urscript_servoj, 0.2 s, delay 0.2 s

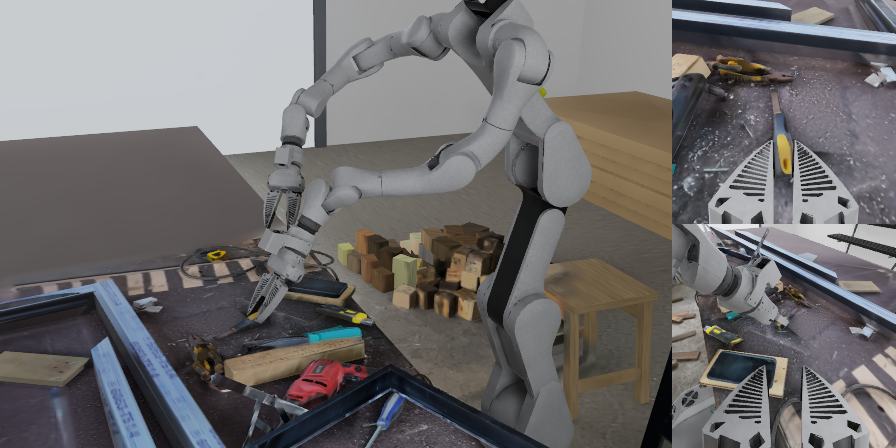R joints -18 -77 -60 -112 49 -23 25, 494 -151 159, 34 59 -73, 87 -49 1, 51. L joints 36 -12 17 -69 -29 36 47, 616 73 24, 58 16 -80, 29 -96 2, 28. Camera 1011 1755 888, -32 -88 -34, -94 34 0
servoj([-0.3096, -1.3359, -1.0445, -1.9494, 0.8529, -0.4049, 0.4348]) # right
rq_move(147) # right
servoj([0.6281, -0.2177, 0.2960, -1.2062, -0.5140, 0.6313, 0.8244]) # left
rq_move(195) # left

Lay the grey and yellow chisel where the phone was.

rq_move(144) # right
servoj([0.6272, -0.2165, 0.2958, -1.2069, -0.5127, 0.6303, 0.8237]) # left
rq_move(207) # left
